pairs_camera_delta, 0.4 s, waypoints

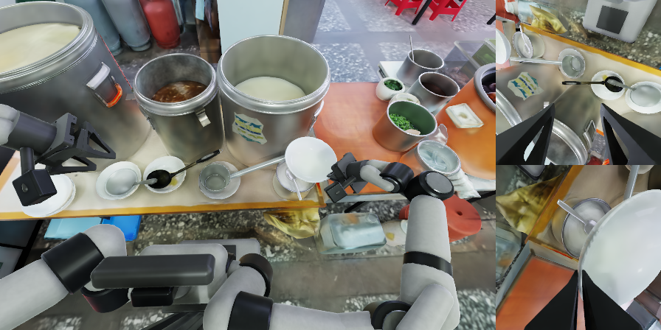R 264 35 642, -32 15 93, -59 -81 -7, 4. L -301 -10 411, 38 34 86, -88 42 22, 54. Base. Camera 807, 2 -49 -87

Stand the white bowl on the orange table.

R: position x=+41 y=-23 z=+16 rotation rx=-0.4 ry=+4.7 rz=+9.3 grip=-4 | L: position x=-6 y=-5 z=-13 rotation rx=+0.4 ry=-0.5 rz=+0.3 grip=+1 | base forward=+0 left=+0 turn_left=+0.0
